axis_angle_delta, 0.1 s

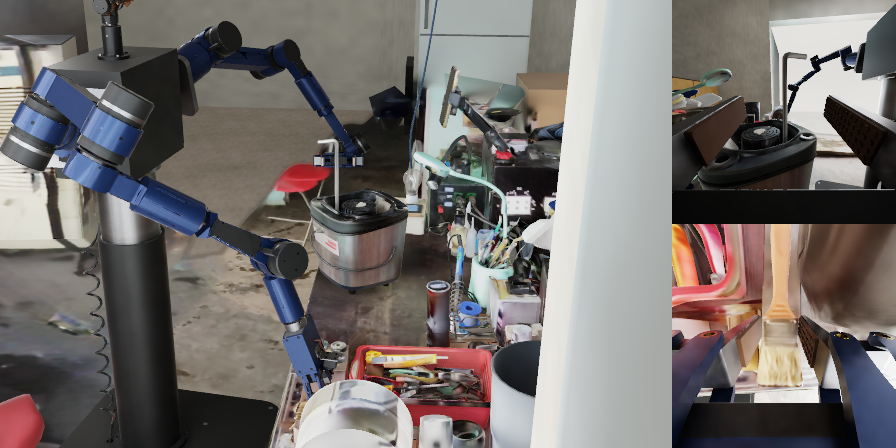R 539 -400 65, 34 2 -94, 8 -100 0, 38. L 367 400 294, 20 -95 26, -98 -21 0, 74. Camera 857 -1698 969, -21 90 -37, 97 23 0

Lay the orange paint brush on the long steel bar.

right position: -0.2 -0.1 -1.3; rotation: -0.28 0.94 0.19 0.2; gripper: 2.4
left position: 0.0 0.0 0.0; gripper: 7.5
